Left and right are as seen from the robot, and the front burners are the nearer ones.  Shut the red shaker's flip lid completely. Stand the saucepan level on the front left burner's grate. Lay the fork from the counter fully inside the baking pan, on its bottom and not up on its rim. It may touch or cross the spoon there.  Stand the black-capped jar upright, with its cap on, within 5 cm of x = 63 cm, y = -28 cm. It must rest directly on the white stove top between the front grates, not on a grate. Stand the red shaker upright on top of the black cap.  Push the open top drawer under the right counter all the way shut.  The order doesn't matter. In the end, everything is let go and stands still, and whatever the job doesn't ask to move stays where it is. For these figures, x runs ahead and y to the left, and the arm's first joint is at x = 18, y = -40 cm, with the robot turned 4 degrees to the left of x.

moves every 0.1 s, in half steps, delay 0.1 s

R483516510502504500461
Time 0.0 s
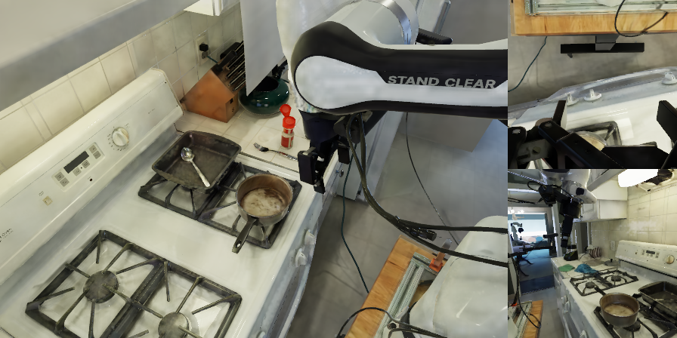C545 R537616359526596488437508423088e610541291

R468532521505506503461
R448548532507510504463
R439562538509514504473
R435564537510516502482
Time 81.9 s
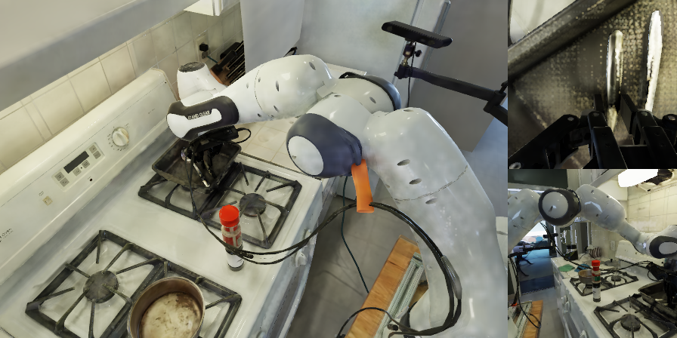C545 R459689442501600499414501448024e536582360

R497498503
R498498501
R496498501
R494498500
R494498500
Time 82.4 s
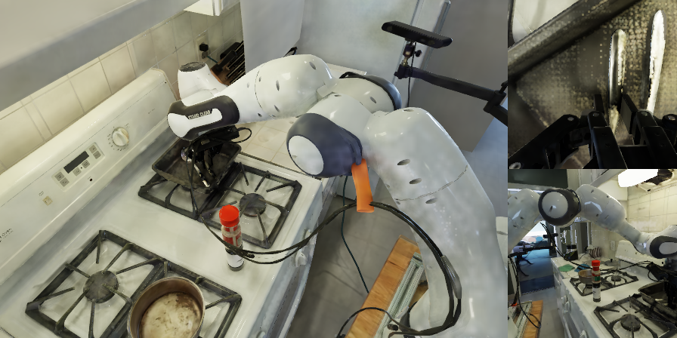C545 R459689442501600499415500448024e536582360

R496472501
R498448501
R502422500
R505404497
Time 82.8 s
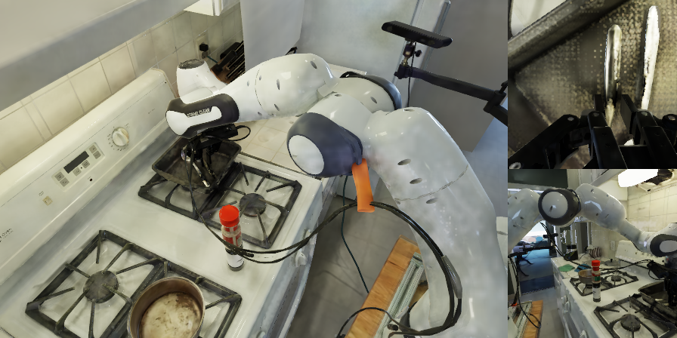C545 R458683443500600500415500448024e537580359

R522398493502500500476
R539402491502498500476
R567426486503498503478
R593450482505496503488
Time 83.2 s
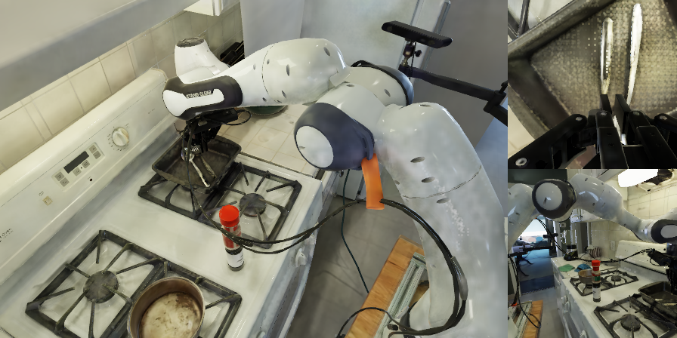C545 R461670444498600501415499447001e541573357

R613472479507494504500
R620484475509494506500
R623490471509494506500
R621492469511494507500
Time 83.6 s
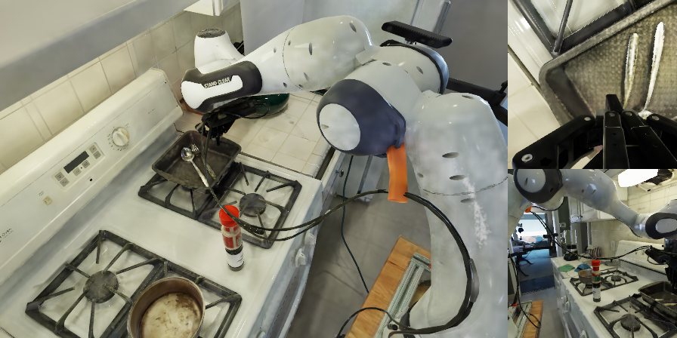C545 R475668445495600504417498444000e549563353

R621490469510494509500
R619490468510494509500
R619492470510494509500
R618494474512494509500
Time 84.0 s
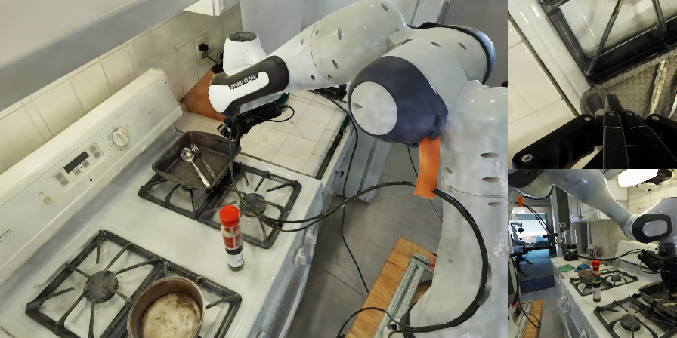C545 R488667444491599508419497441000e557555349

R616496476512494509500
R615498480512494509500
R614500481512494509500
R612500483512494511500
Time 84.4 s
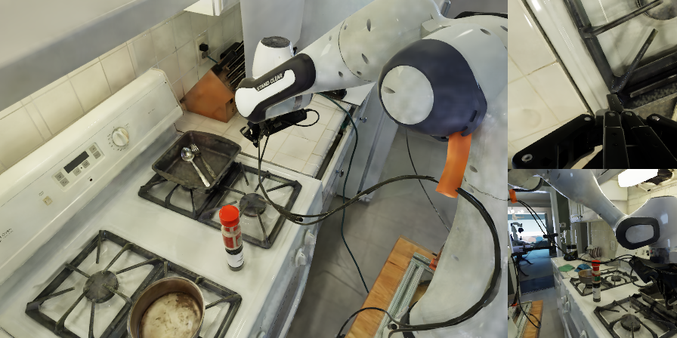C545 R505668444486598512422497438000e565549345

R611502485512494511500
R611502487512494509500
R606504488512494509500
R604504487512494509500
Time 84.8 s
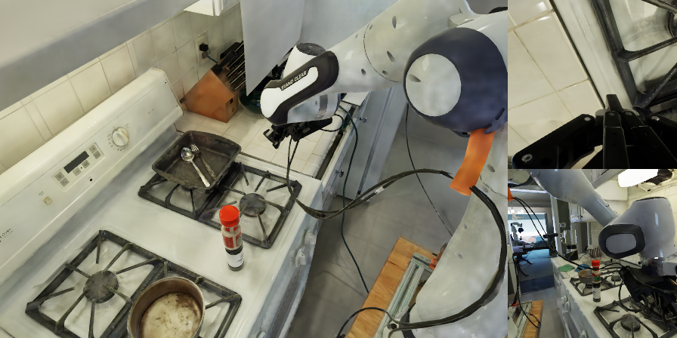C545 R520670444481597515424495435000e571546342

R604506489512494509500
R601506491513494507500
R601506493513494507500
R601504493513494507500
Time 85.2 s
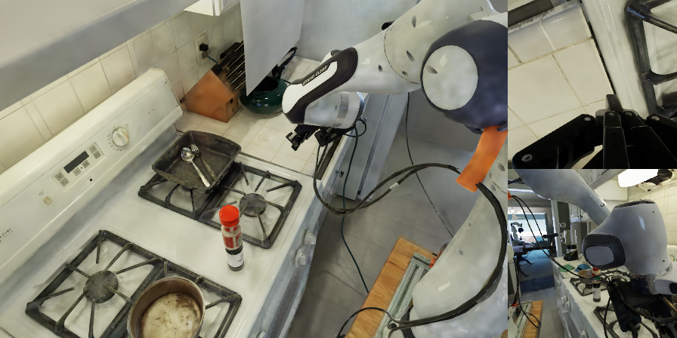C545 R533672445477596518426495433000e575545341

R599504492513494507500
R600504495513494507500
R600504495513494507500
R600506495513494505500
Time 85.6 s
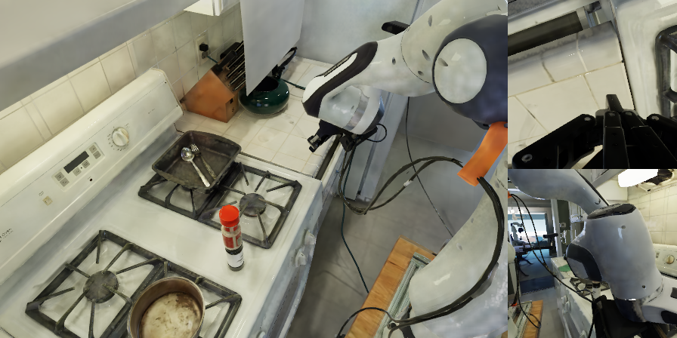C545 R549675446470593522429494430000e580544341

R600508496513494505500
R600510496513494505500
R598510496513494507500
R594520497513494507500
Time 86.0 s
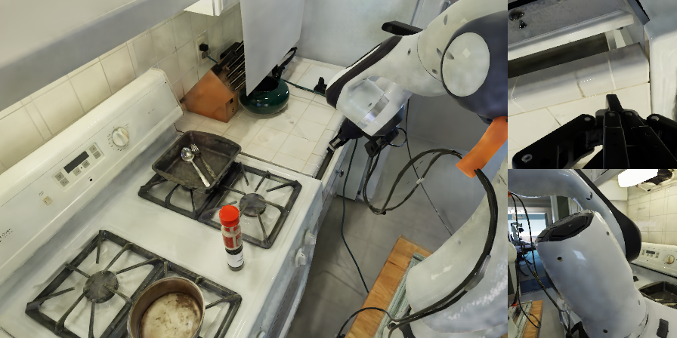C545 R562676447467591526431495428000e583544342

R589530498510494509500
R582548500510492509500
R576564503510492509500
R564580510510492509500
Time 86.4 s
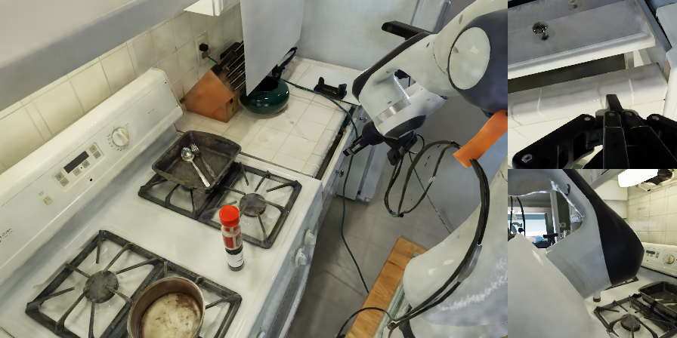C545 R576682446460586531434496425000e587546347

R553590518510492509500
R538598522509492506500
R527604523509492506500
R515608522509492506500
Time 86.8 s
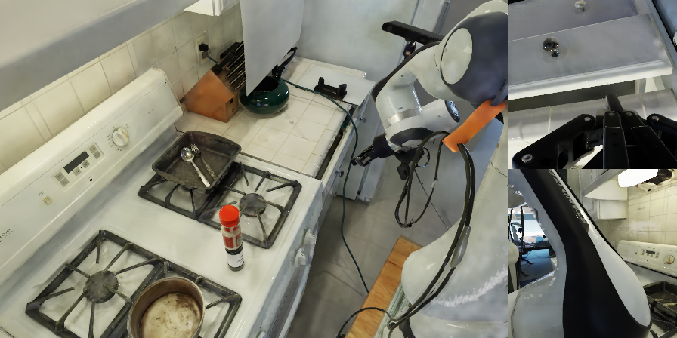C545 R581693447455583533437497422000e590551355

R509610523509492506500
R507608522509494506500
R509608521509494506500
R509610521509494506500
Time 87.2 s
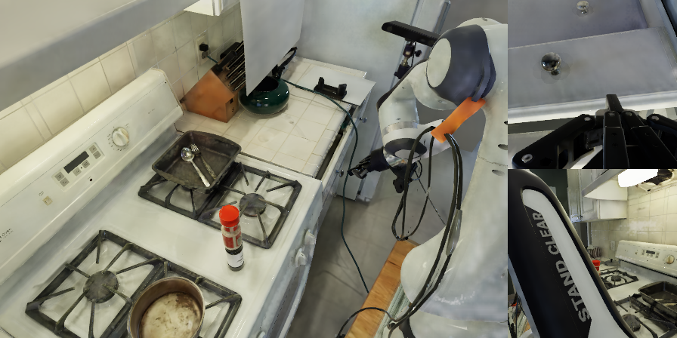C545 R581707449450580535440498420000e593560366

R510610519509494506500
R507610520509494506500
R505608522509496506500
R487586528505496503500
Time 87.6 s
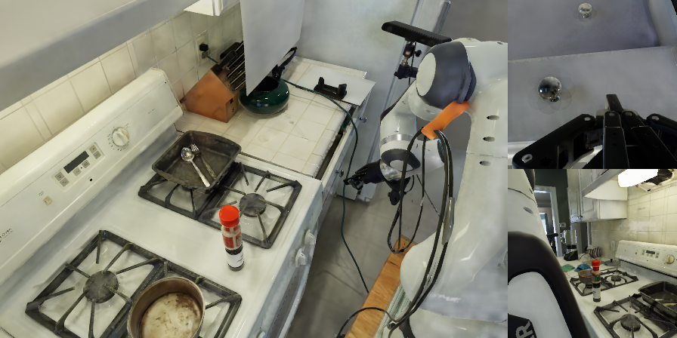C545 R580723452445575537444499417000e595572376

R469566531503498503500
R445540540
R429524544
R447516532
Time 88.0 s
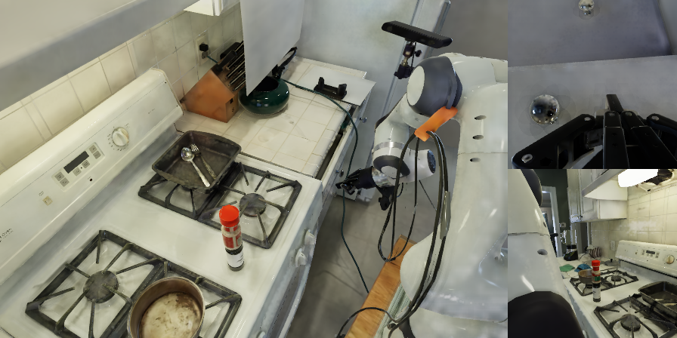C545 R573728457442572538445499417000e595578380

R457516524498502493500
R452514525
R450514527497504495500
R448514528495504497500e452520511
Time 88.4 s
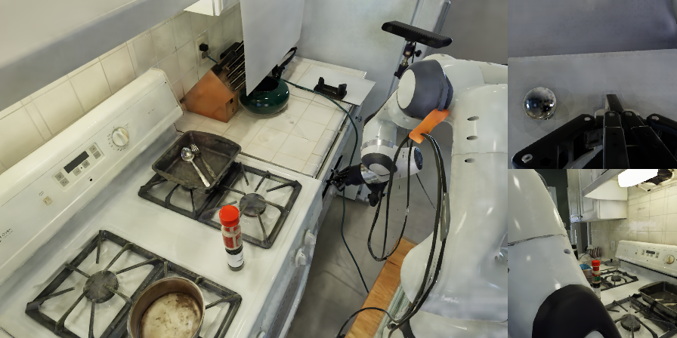C545 R566728460443573538445501416000e591580381

R462514521495504497500e457518508
R469514517495504497500
R476514514495504497500
R479514511495504497500
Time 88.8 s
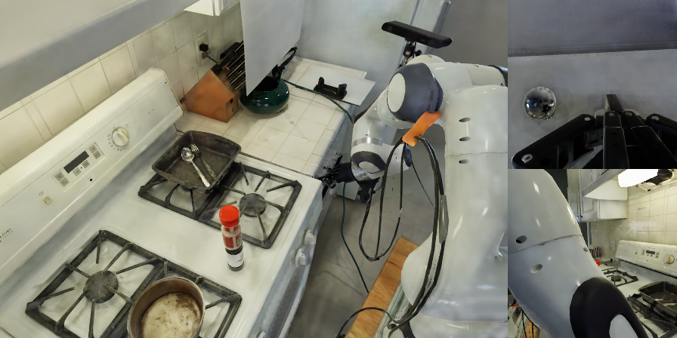C545 R559728463442572538446501416000e587582382

R481514512495504495500
R485514509495504495500
R485514509495504495500
R485514509495504497500
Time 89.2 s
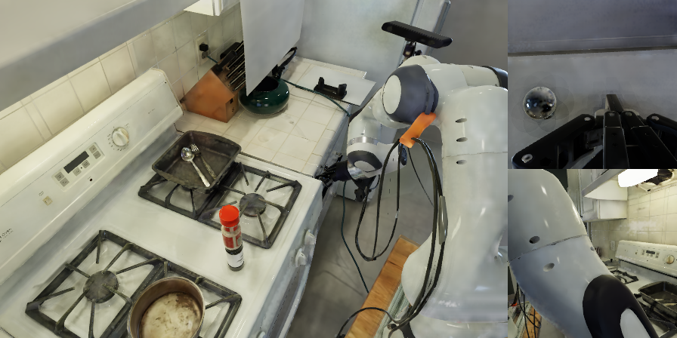C545 R557728464443573538446501416000e586582382

R485514509495504497500
R483512510495504497500
R479512511495504497500e466512504
R479510511495504497500e468512502
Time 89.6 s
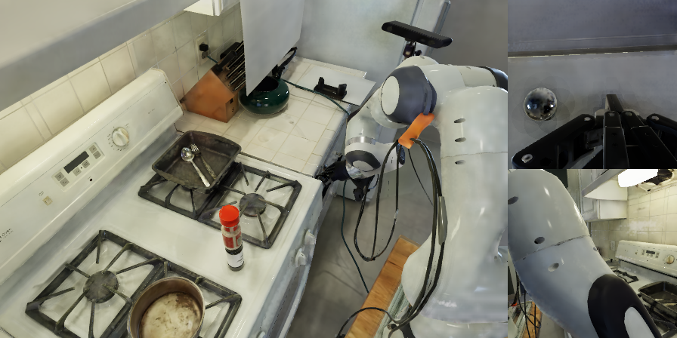C545 R557729465443573538445501416000e585583382

R479510509495504497500
R479510509
R477508509
R477508509
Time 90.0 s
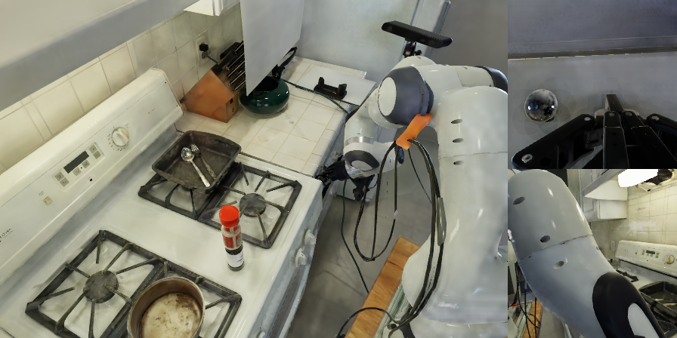C545 R557729465444574537445501416000e584583382

R477508509
R477508509
R477508509
R500504500
R521502489
R543490478498502500540
R559482470496502499540
R563478464496502499540
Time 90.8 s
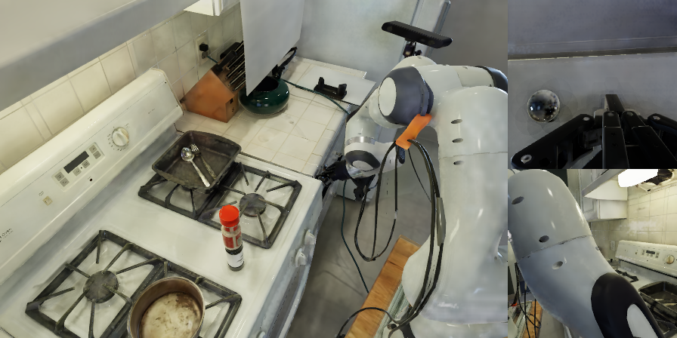C545 R559729465444574538444501417011e585582382

R571464456496500499540
R573452446496498499540
R565454446496498499531
R552458449496498499523
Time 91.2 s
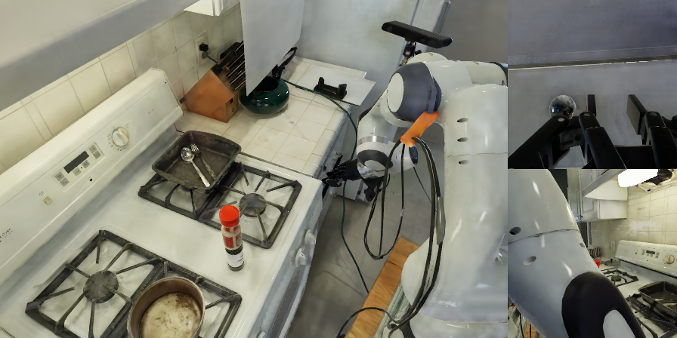C545 R570724462444573539443500418050e588579380

R532470456497498497514e496460476
R518480461497496497505e490470481
R511488466497496497500
R508492469497496497500
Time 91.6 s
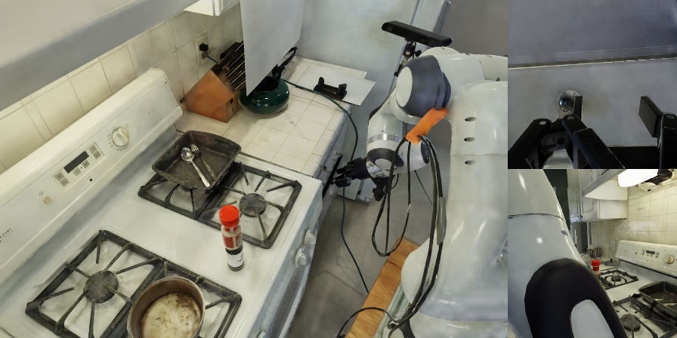C545 R572722461444573539443500418060e590576379

R509494471497496495500
R511494474497498495500
R508492477
R504492484
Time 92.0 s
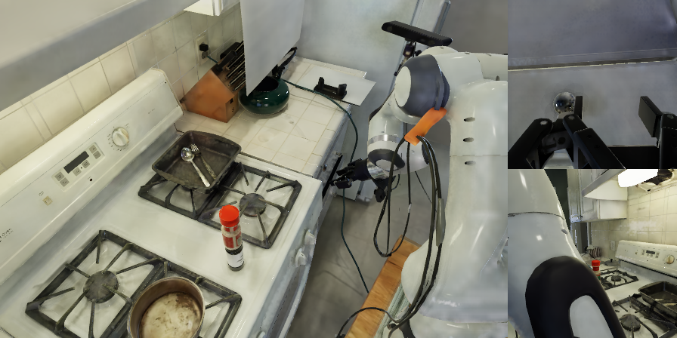C545 R572722458445574538444500417060e589574378

R502494492
hold
hold
R501504502
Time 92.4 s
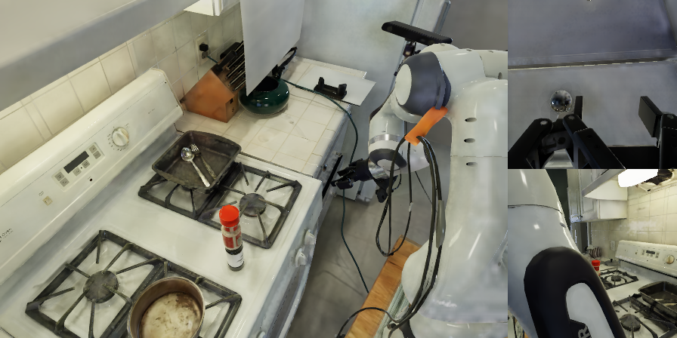C545 R573721457445574538444500417060e588573377

R501504502
R501504502
R501504502
R501504502
R501504502
R501504502
R501504502
R501504502
R501504502
R500504502
R500504502
R499504504
R499504504
R501502504
R501502504
R499500504
hold
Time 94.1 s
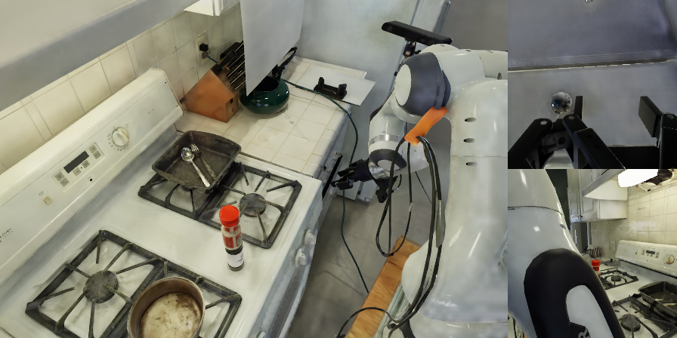C545 R573721457445574538444500417060e588573377

hold
hold
hold
hold
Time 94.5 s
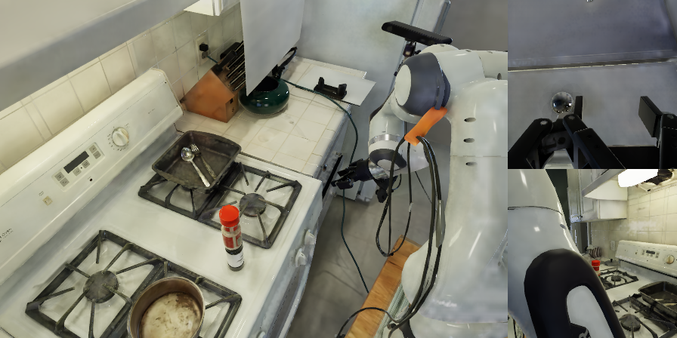C545 R573721457445574538444500417060e588573377

hold
hold
hold
hold
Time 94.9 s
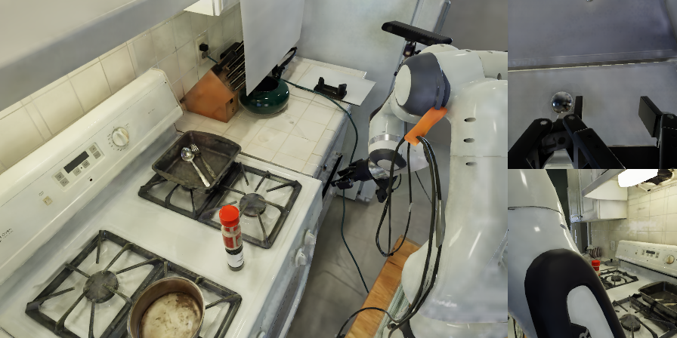C545 R573721457445574538444500417060e588573377

hold
hold
hold
hold
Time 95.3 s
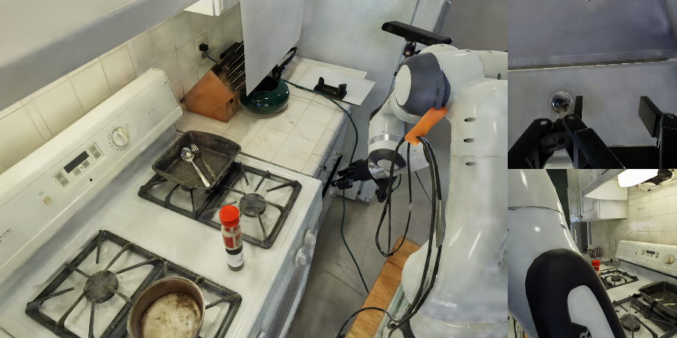C545 R573721457445574538444500417060e588573377

done
